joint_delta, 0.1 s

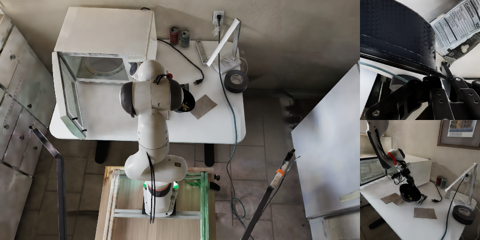R joints 0 17 6 -129 -67 137 112, 562 -51 145, 23 -58 -78, 82 54 -17, 12. Camera -294 -109 1428, 45 2 -89, 4 -100 0

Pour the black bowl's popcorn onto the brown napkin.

R473523488536567475457488
